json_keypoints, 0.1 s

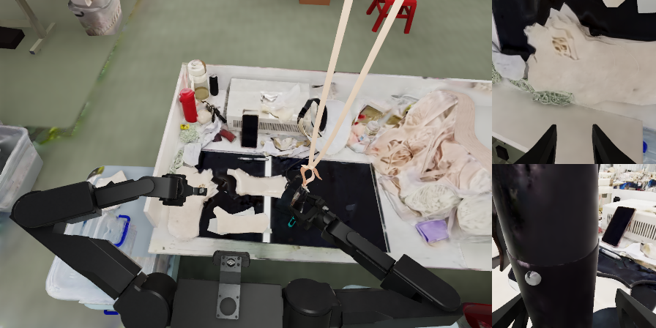R 371 -210 141, 67 74 -8, 74 -67 0, 71. L 363 204 182, 43 0 -90, -90 1 -43, 29. Camera -104 -29 1082, 55 1 -83, 6 -100 2
{"right": {"points": [291.1, -299.1, 151.2, 337.5, -180.0, 141.2, 404.8, -240.7, 140.8]}, "left": {"points": [312.2, 204.6, 290.2, 341.4, 204.6, 171.3, 385.5, 204.2, 192.1]}}

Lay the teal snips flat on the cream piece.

{"right": {"points": [292.9, -303.4, 150.6, 339.9, -184.3, 139.2, 407.8, -246.8, 139.7]}, "left": {"points": [312.1, 204.6, 290.1, 340.8, 204.5, 171.0, 385.7, 204.1, 192.2]}}
